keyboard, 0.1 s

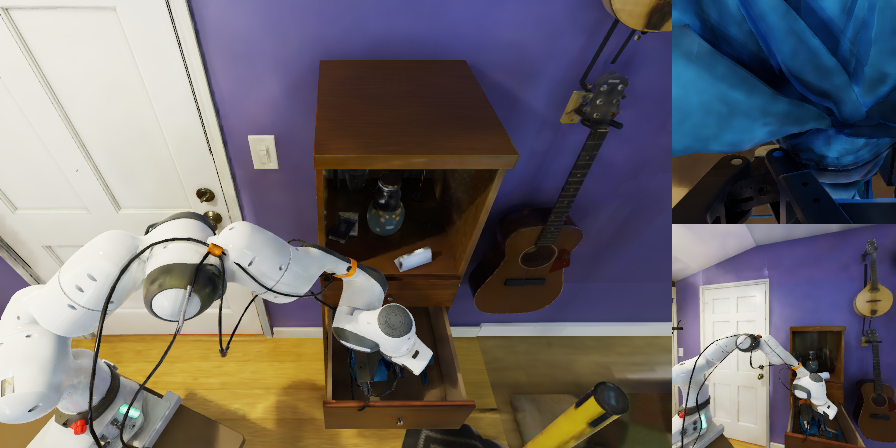R 162 1014 453, 13 97 21, -10 -20 97, 48. Camera 401, 0 72 69, 100 0 0

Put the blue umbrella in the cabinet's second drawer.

> f2 x40
